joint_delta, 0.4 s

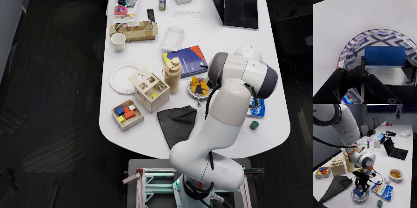R joints -23 41 -1 -120 -9 126 -5, 346 -192 53, -58 10 -81, 20 98 -3, 59. Camera -234 173 1378, 46 -1 -89, 0 -100 1

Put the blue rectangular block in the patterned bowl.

R493542505525503512488459
